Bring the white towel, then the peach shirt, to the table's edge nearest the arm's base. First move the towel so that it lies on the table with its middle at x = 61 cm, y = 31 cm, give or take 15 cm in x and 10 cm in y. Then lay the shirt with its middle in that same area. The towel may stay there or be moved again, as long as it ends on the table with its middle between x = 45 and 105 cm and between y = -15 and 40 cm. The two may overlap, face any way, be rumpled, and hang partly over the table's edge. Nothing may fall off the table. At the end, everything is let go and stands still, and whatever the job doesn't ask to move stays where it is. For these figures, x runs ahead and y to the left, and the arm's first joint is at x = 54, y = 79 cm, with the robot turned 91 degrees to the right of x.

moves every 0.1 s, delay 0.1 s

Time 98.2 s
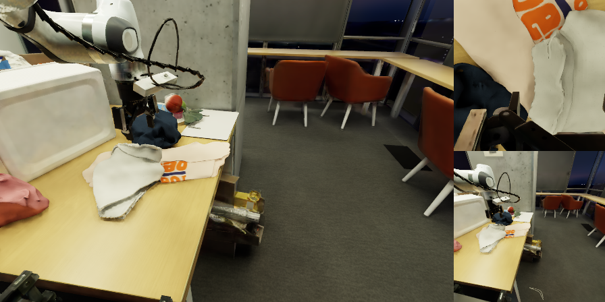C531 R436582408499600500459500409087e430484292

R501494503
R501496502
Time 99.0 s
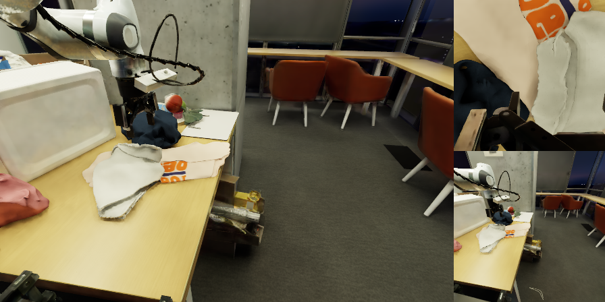C531 R436581409500600499461500408087e430486293

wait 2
R501514494
R501526491
R501531489
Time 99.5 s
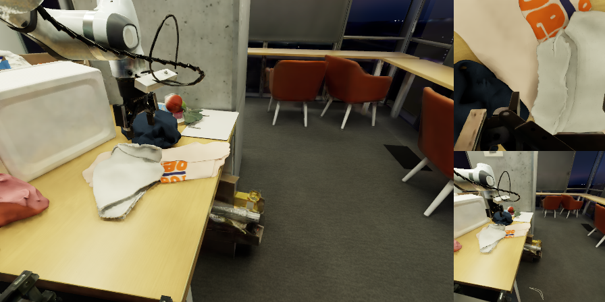C531 R436582408500600498461499408087e430486293

R500534492
R500530495
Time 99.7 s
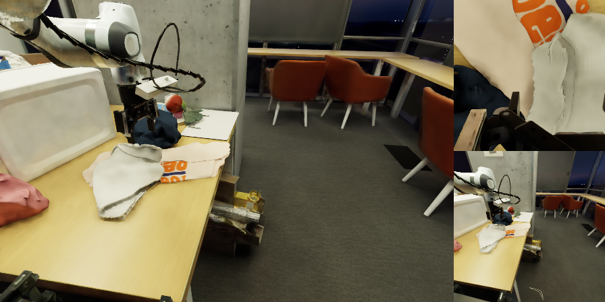C531 R436589407500600497461498408087e431487293

R500525498503501500500
R500520500
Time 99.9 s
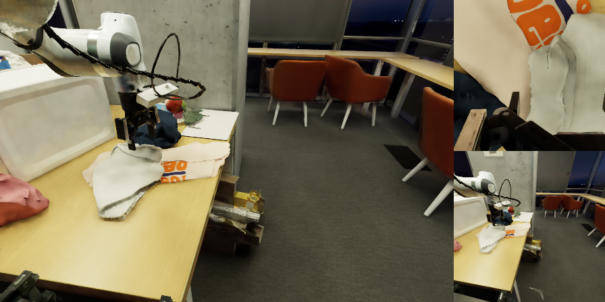C531 R436592406500600497461498408087e431488294

R500517500
R500512501
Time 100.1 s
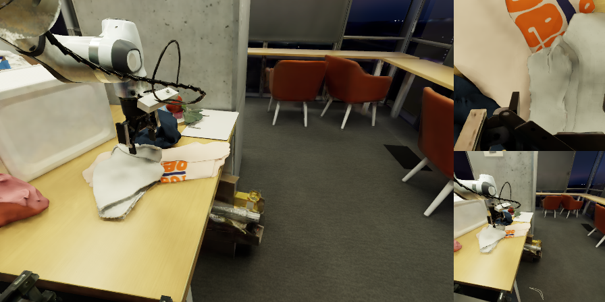C531 R436594406500600498461498408087e431489294

R500511501
R500511501
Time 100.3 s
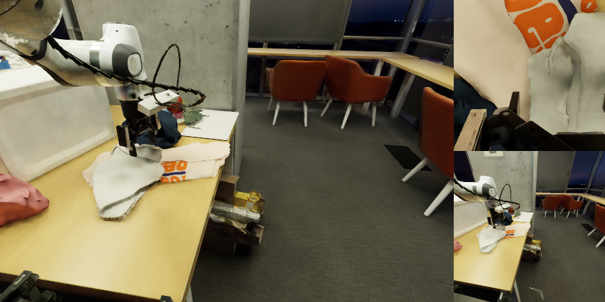C531 R436596406500600498461498408087e431490294

R501511501
R501512501
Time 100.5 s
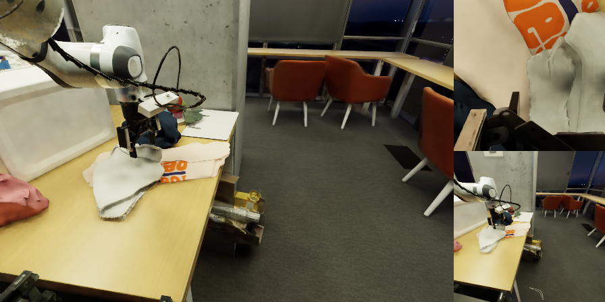C531 R436597406500600498461498408087e431490294

R501510501
R500507502502501500460
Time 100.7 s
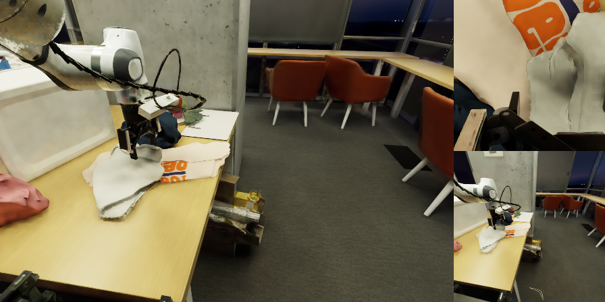C531 R436598406500600498461498408087e431491294

R500505502502501500460
R500503502502501500460
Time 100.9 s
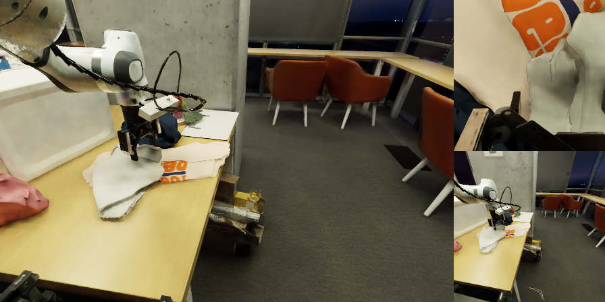C531 R436599406500600498461498408075e431491294

R500502503502501500460
R501502503502501500460
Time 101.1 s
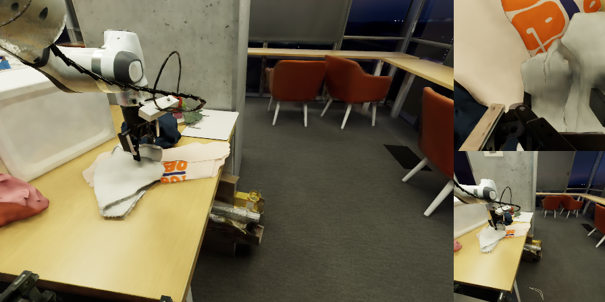C531 R436599406500600498461498408050e431491294

R501502502502501500460
R501503501502501500460
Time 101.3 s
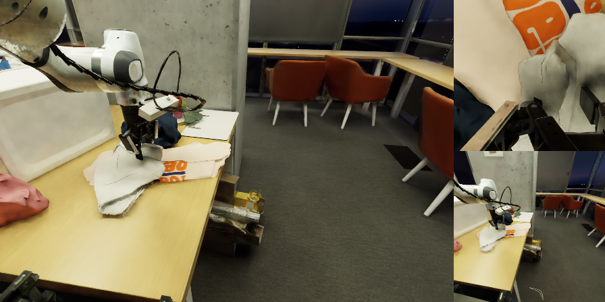C531 R436598406500600499461499408040e431491294

R500506499501501500460
R500506499501501500461
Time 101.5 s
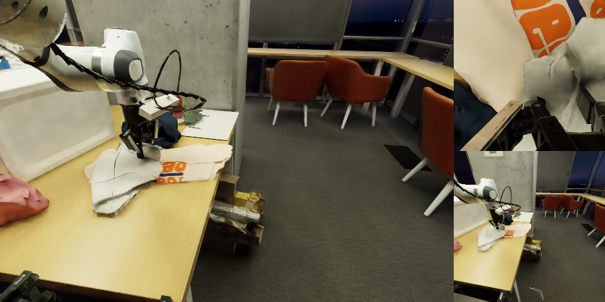C531 R436598407500600499461499408039e431491294

R500506499501501500461
R500505499
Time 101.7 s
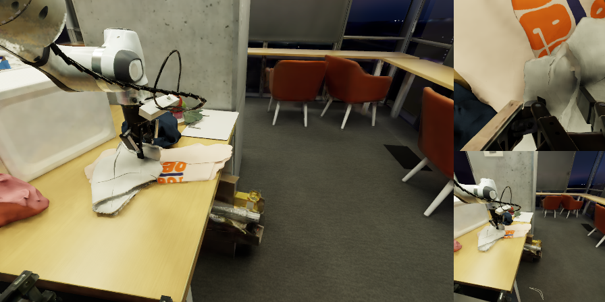C531 R436598407500600499461499408039e431491294

R500505499
R500505499
R500505499
R500505498
R500505498
R500505498
R500505498
R500505498
R500505498
R500505498
R500505498
R501493498
R502481497
R506460494
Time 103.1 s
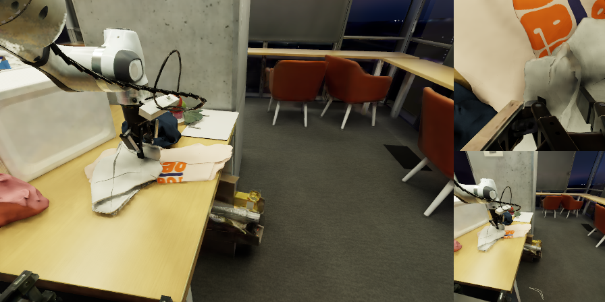C531 R436597407500600499461500408036e431490294

R508442490500501500464
R517431475499510500464
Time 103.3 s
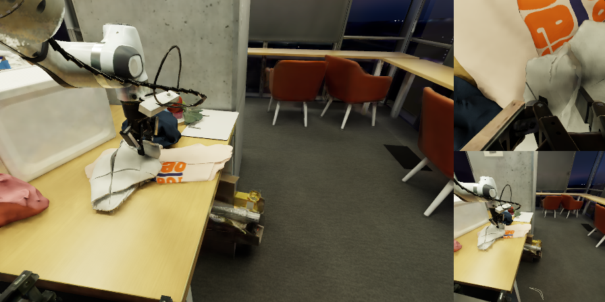C531 R437592408500600501461501408036e431487293

R524426459498518500464
R532439437497528501490
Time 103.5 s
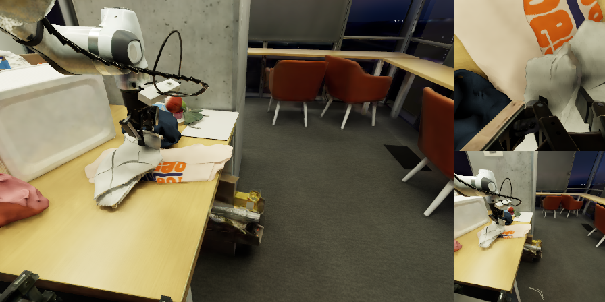C531 R440582408501600503456503410036e432480291

R536453421496535501490
R535470409497539502490
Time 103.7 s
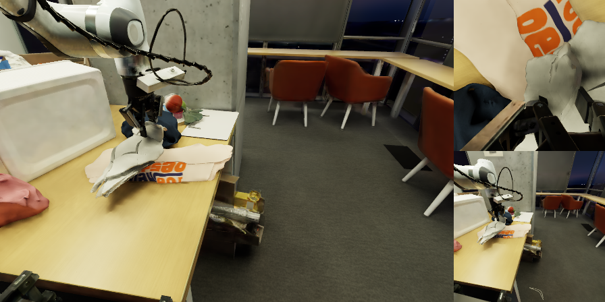C531 R448574398502600501440502420036e433468284

R531482404498541502490
R523490400500542502490
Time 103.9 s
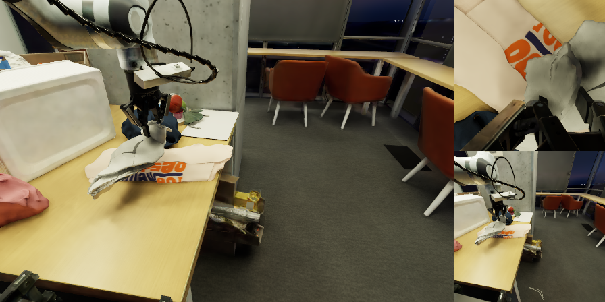C531 R453572387502600499426501433036e434460278

R516493398500542502490
R506495397501543502490
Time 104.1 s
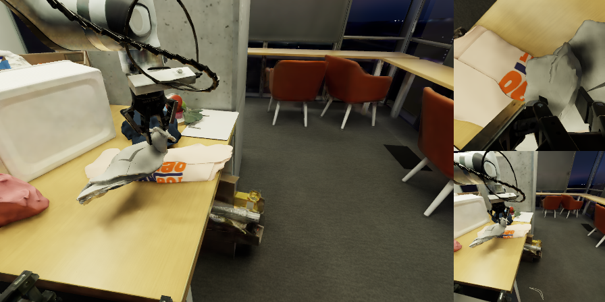C531 R457573374502600498414501449036e434452271

R498495398501543502490
R492496399502543502490
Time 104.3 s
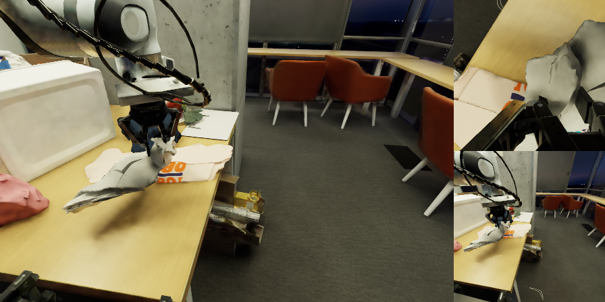C531 R458574364502600498407501463036e433447265

R490496400503542502490
R490503403503542502490
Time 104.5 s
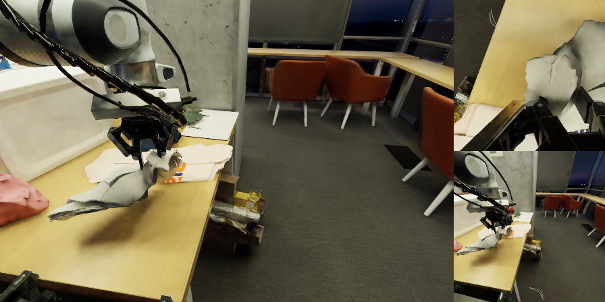C531 R457575348501600498401501487036e432441256

R491509406503542502490
R493526422502537501490
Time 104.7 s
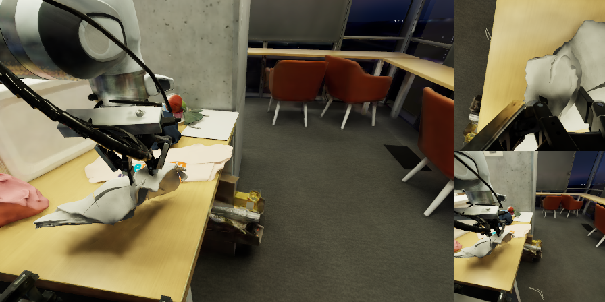C531 R456577338501600498400501503036e432438251

R494540437502531501490
R496546460502521500490
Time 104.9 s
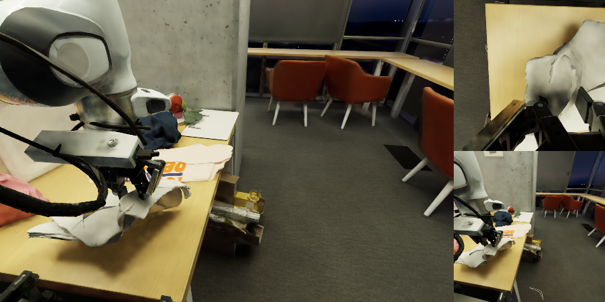C531 R455583328500600498402501518036e432437248

R497547477502513500490
R499538491501508500490
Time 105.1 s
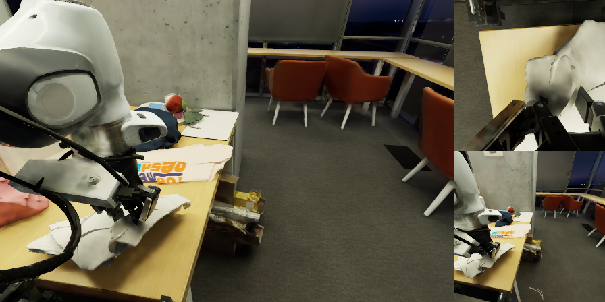C531 R455591322501600499403501525036e432438251

R499529499501506501490
R500517503501504501490
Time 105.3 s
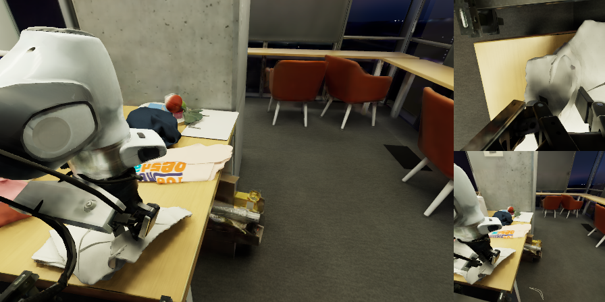C531 R454596321501600499404501527036e432440254

R501507505501503501490
R503501505
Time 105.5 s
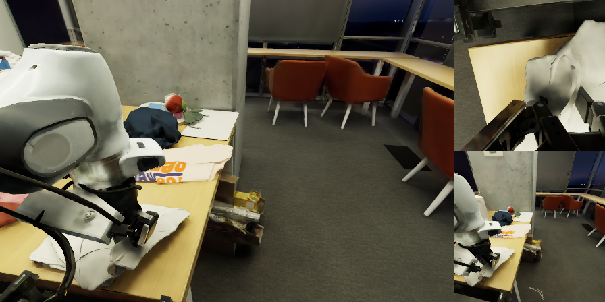C531 R454597321501600499404501527035e432441256

R503499505
R503499504
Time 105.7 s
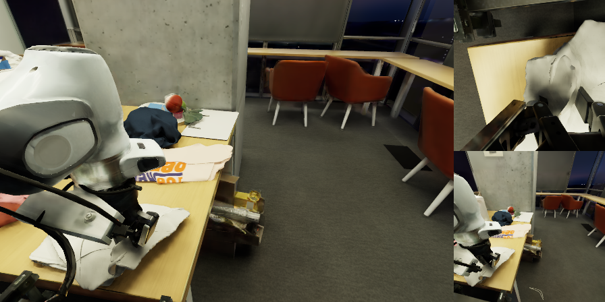C531 R454597321501600499404501527035e432441256

R503499504
R502499504
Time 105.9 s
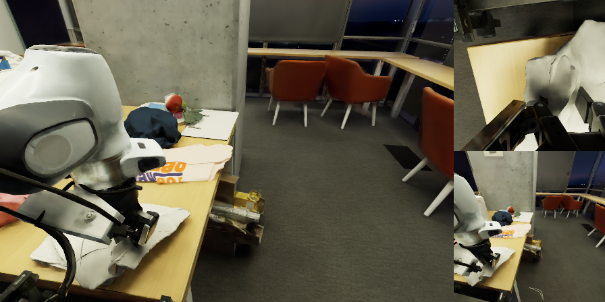C531 R454597321500600499404501528035e432441256

R502500503
hold
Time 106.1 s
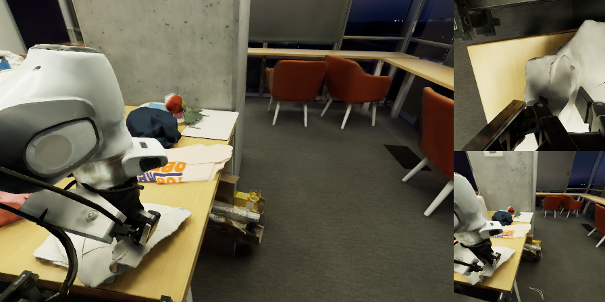C531 R455597322500600500404500529035e432441256

hold
hold
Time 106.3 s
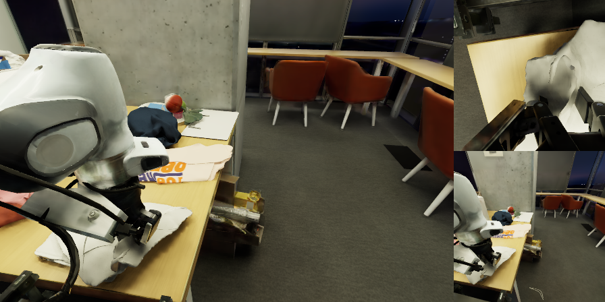C531 R455597322500600500404500529035e432441256

hold
R499500499500500500528
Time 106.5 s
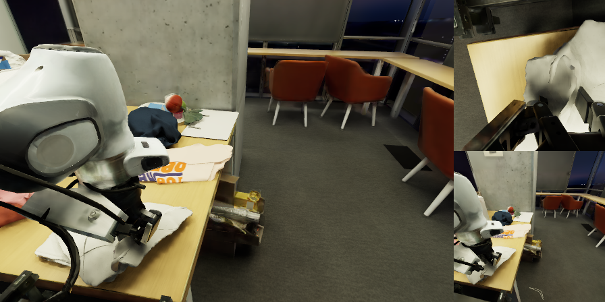C531 R455597322500600500404500529035e432441256

R499500499500500500528
R499500499500500500528
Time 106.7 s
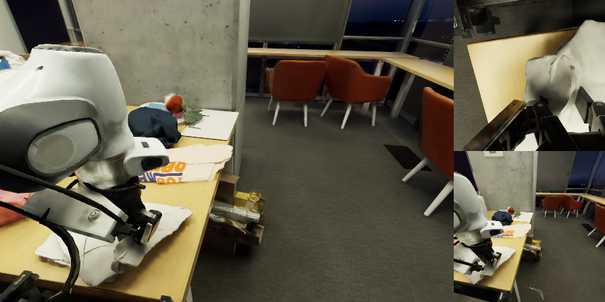C531 R455597322500600500404500529042e432441256

R499500499500500500521
R500500499500500500511
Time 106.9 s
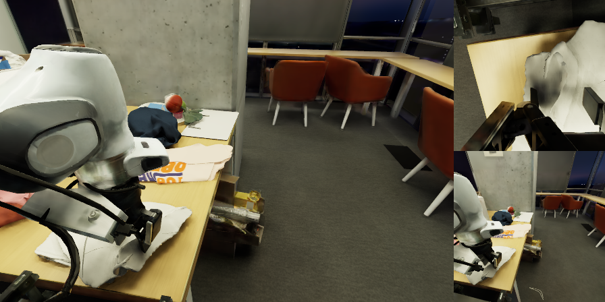C531 R455597322500600500404500529061e432441256

hold
hold
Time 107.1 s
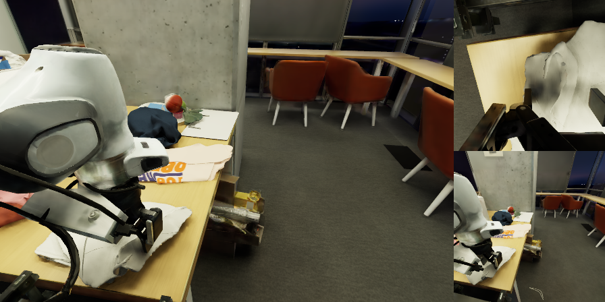C531 R455597322500600500404500529063e432441256

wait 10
R500488501
R500478502
R500462511
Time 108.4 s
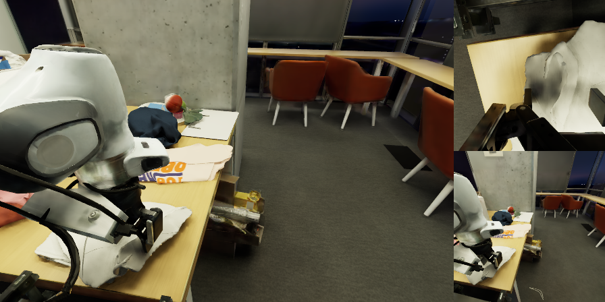C531 R455596323500600500404500529063e432440255

R500448519
R500448536499512500500
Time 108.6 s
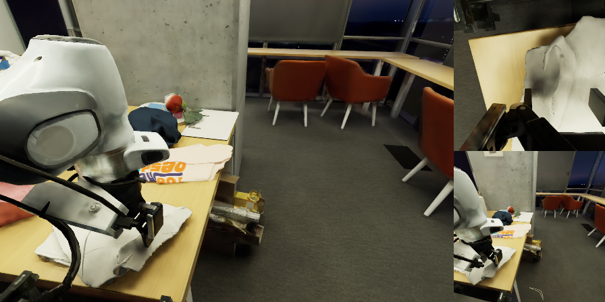C531 R455589326499600501404499529063e432438251

R500454551498524500500
R501472562498532499500
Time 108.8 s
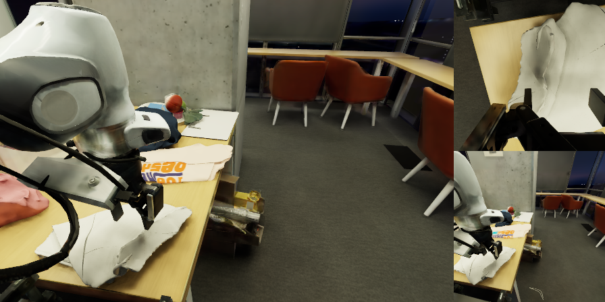C531 R455582334498600503408497540063e432438250

R502489569497536499500
R503503573496538499500
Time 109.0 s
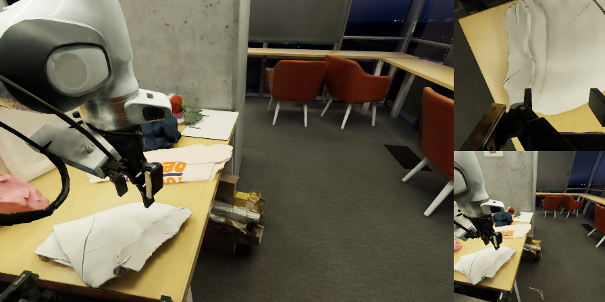C531 R455578343498600504417497555063e431439253

R503511576495539499500
R503514579495539499500
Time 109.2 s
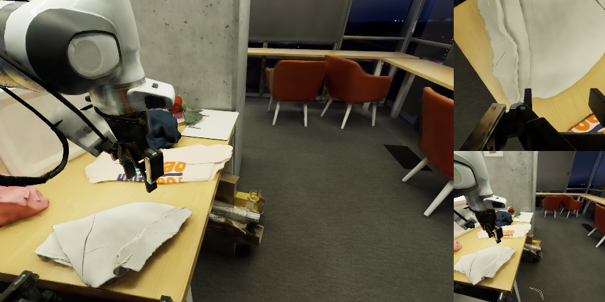C531 R455579353498600503428496570063e430443260

R503514581496539499500
R503517581496539499500
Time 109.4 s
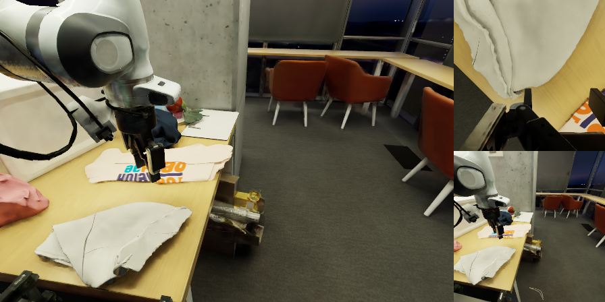C531 R456580364498600503443496582063e429449268

R503520580496540498500
R503528570496537498500
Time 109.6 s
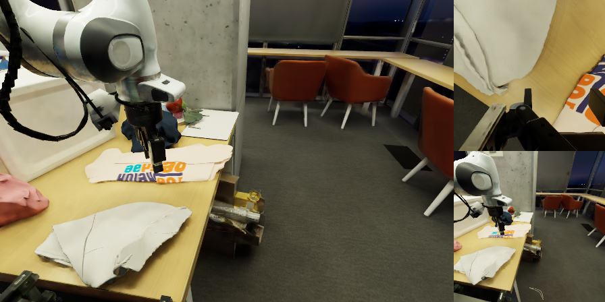C531 R456583375498600503460496592063e428456275

R502535562496534498500
R501537545496524498500
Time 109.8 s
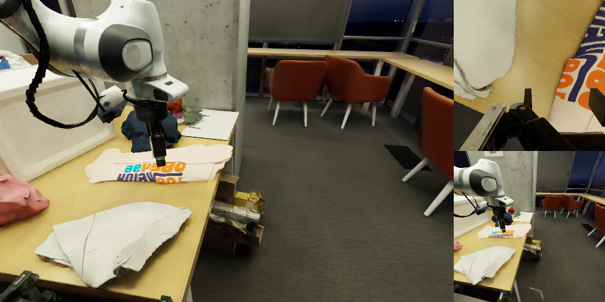C531 R456587383498600503475497597063e428463281

R500535532496515498500
R500523520497508498500
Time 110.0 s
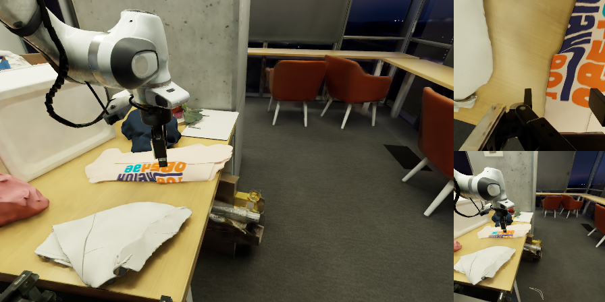C531 R456592386499600502480498598063e427468284

R500511512497505498500
R501502507497504499500
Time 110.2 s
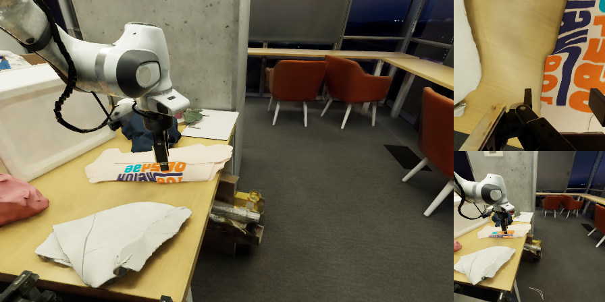C531 R456595388499600502481498598063e427472287

R501497503498503499500
R500496501498503499500
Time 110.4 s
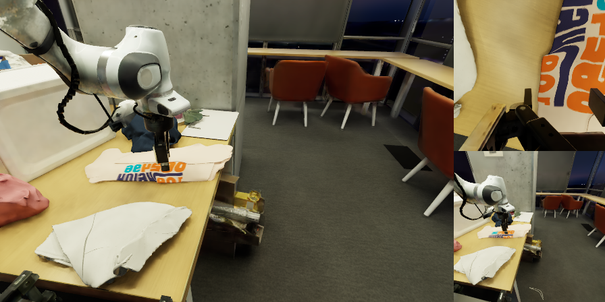C531 R456595389499600502482498598063e427473287

R500497500497503499500
R499498500497502499500
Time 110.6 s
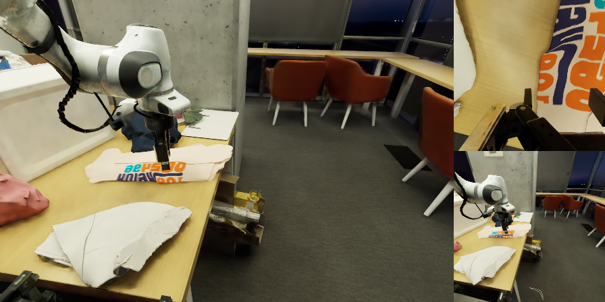C531 R457595389499600501483499599063e427473287

hold
hold
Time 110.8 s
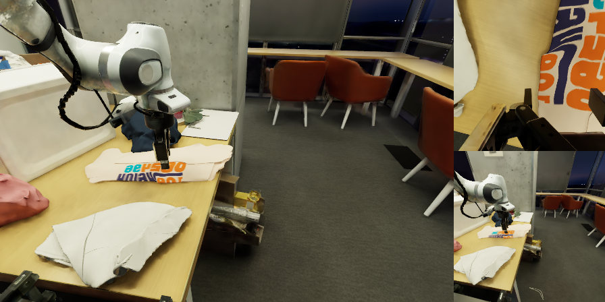C531 R456594389499600500484500599063e427473287

R500503500
R501502499
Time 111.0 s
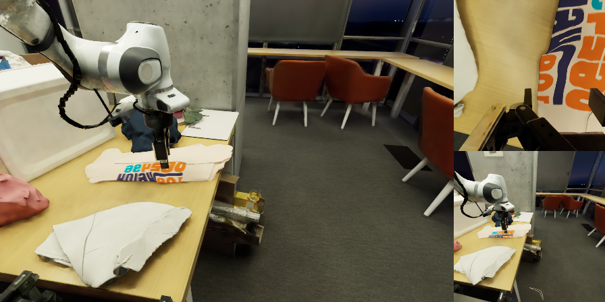C531 R456594389499600500484500599063e427474288

R502501499
R502499499
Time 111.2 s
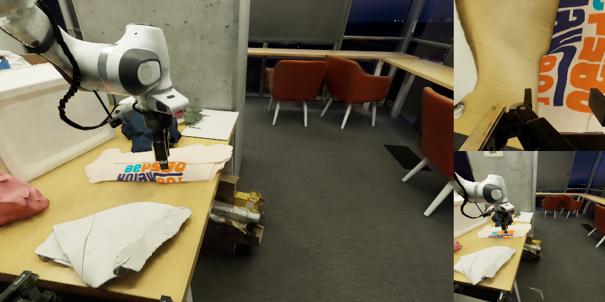C531 R456595389500600499484501599063e427474288

R502498499
hold
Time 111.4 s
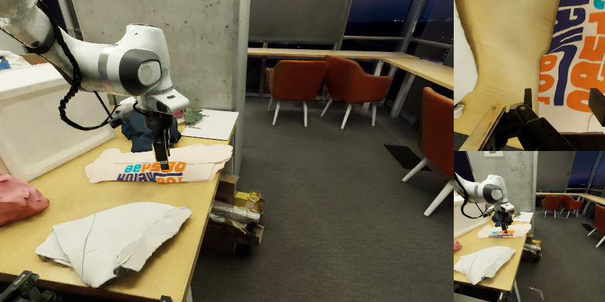C531 R456595389500600499484501599063e427474288

hold
hold
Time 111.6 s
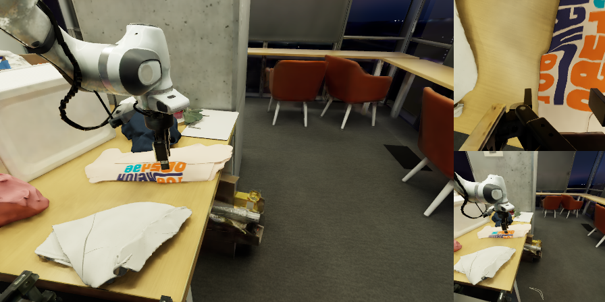C531 R457595389500600499484501599063e427474288

hold
hold
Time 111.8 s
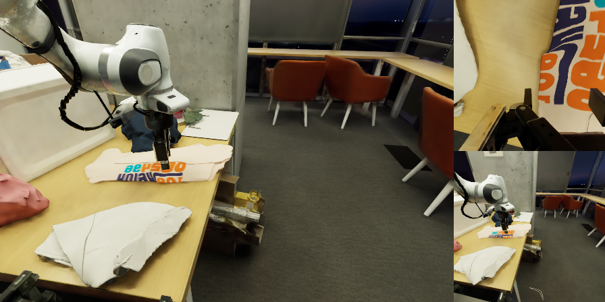C531 R457595389501600499484501599063e427474288

hold
hold
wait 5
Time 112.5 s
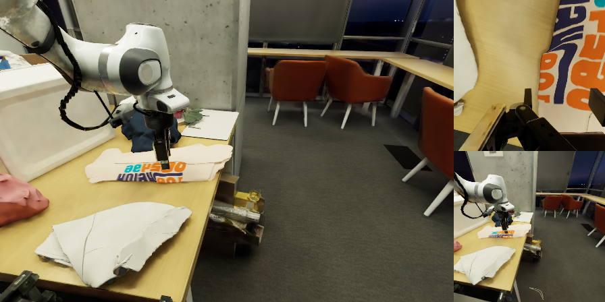C531 R457595389501600499484501599063e427474288

hold
hold
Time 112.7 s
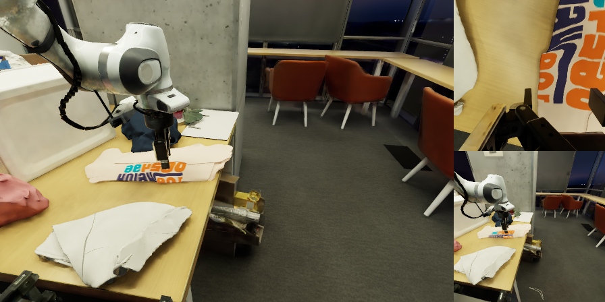C531 R457594390501600499484501599063e427474288

R499501498
R497513497500504501500
R496523495500507501500
R496525496501507501500
